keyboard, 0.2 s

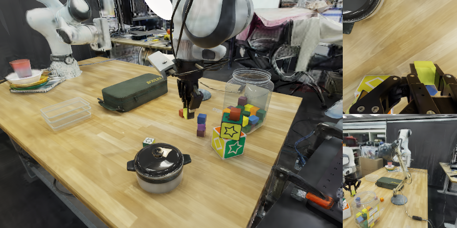R 44 295 533, -1 100 1, -31 -2 95, 27. Camera 405, -1 49 87, 100 3 0

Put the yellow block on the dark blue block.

> d14 r6 w17 e3 x27
